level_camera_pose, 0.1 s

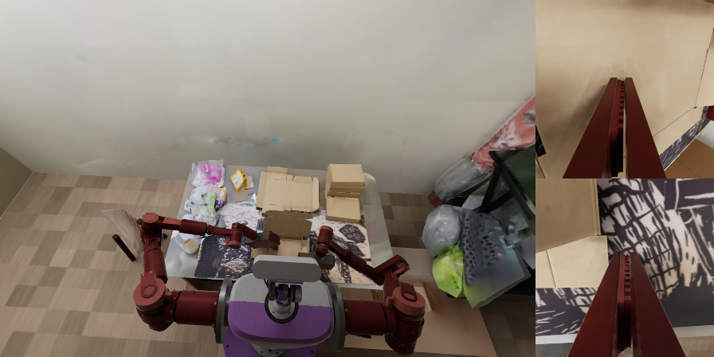R 244 1261 313, 2 100 0, 99 -2 -10, 0. L 68 1266 415, 62 78 -6, 78 -62 -9, 0. Camera 1286, 2 83 56, 100 -2 0
R561815328502600500599498490000 L517817354562578494578438491000

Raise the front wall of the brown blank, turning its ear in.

R561817328503600500599497490000 L517817354561579493579439491000
